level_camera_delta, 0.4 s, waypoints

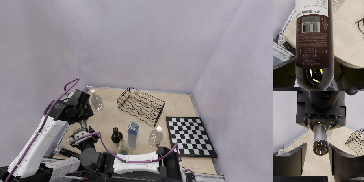R -257 561 247, -52 -4 85, 85 -8 52, 54. L -304 575 337, -32 78 54, 86 0 51, 74. Camera 873, 2 72 70, 100 -3 0

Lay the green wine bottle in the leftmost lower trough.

R535482448500501507510 L500500500501500500459
